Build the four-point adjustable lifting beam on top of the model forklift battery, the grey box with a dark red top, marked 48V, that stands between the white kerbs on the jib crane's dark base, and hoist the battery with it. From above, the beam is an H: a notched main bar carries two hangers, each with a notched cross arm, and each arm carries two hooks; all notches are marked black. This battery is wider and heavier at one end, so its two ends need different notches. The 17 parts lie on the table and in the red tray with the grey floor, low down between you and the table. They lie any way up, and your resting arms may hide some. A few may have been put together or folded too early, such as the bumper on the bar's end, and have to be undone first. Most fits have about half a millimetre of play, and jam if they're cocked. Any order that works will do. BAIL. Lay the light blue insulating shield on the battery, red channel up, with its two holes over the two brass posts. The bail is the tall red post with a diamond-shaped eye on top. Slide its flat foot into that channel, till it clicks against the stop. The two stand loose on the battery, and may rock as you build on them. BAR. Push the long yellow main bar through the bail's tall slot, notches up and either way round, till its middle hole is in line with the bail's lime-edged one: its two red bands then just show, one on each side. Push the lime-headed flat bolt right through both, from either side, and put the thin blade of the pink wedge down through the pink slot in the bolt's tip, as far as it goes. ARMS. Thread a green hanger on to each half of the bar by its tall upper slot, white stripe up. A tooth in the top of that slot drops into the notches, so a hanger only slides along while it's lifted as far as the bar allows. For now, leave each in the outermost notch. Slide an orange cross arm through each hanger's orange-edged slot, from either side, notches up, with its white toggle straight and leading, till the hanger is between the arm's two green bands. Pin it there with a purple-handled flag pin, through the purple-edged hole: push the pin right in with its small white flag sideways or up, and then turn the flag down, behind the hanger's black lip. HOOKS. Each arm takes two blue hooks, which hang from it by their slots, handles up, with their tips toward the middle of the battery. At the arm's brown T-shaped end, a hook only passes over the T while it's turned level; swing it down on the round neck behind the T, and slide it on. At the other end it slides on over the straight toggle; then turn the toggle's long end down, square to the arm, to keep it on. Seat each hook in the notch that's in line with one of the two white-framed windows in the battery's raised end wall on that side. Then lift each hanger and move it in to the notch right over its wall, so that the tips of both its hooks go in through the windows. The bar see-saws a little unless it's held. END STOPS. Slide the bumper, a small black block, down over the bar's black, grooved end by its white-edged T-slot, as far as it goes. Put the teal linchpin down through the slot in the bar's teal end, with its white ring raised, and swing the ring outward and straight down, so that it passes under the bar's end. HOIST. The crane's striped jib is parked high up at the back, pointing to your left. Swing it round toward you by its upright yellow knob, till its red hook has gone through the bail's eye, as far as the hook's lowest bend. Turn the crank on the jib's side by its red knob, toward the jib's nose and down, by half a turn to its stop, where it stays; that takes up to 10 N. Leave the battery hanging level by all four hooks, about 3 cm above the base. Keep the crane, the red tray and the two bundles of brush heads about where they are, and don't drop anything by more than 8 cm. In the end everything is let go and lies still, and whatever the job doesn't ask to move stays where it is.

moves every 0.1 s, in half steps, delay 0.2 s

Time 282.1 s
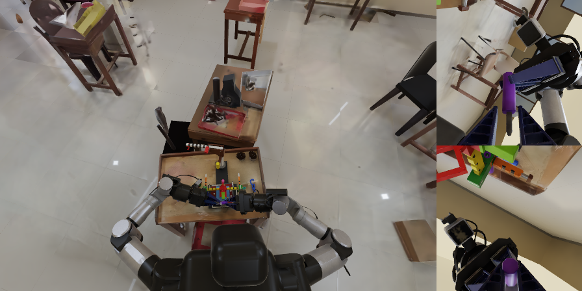C560 R505774318412544516507546412013e618742264 L499770315594529485533414538023e402734273

L480494505
L482496506
L486496504
L488496503
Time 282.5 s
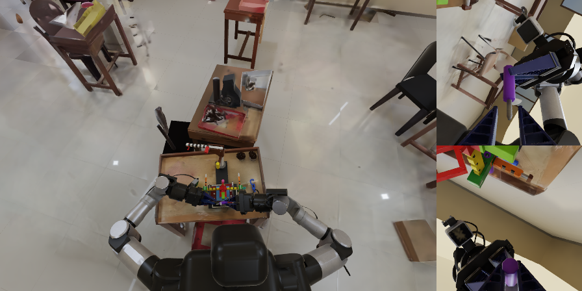C560 R505774318412544516507546412013e618742264 L494768316594529485533414538023e401733272

L488498503
L489498504
L489498504
L492498502
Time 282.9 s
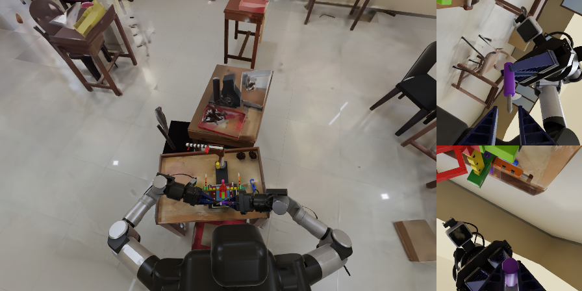C560 R505774318412544516507546412013e618742264 L492768316594529485533414538023e400733272

L497498502
hold
hold
hold
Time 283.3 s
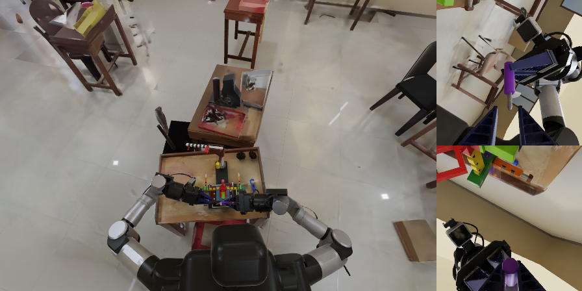C560 R505774318412544516507546412013e618742264 L491767317594529485533414538023e400732272

L492500507515502503500
L486500512531502505500
L487498517536502507500
L487500514536502507500
L487500514536502507500
L486500512536502507500
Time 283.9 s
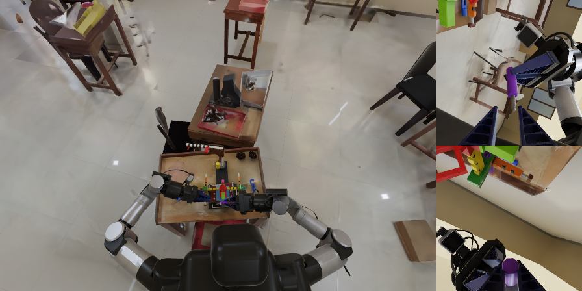C560 R505774318412544516507546412013e618742264 L488768319593535490537409519023e398730270

L486500512536502507500
L485500513536502507500
L486500515536502507500
L487500514535502505500e489502476
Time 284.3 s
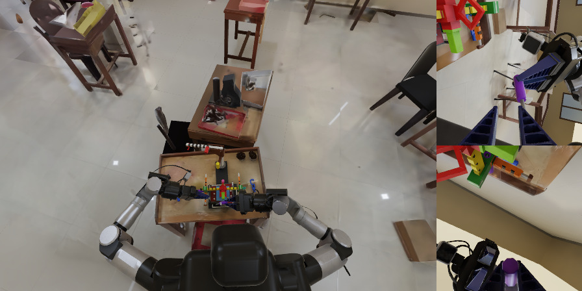C560 R505774318412544516507546412013e618742264 L485768322591541499541409494023e395727267

L487500514535502505500e489504476
L487498514536500507500
L486498515536500507500
L486498512536502507500
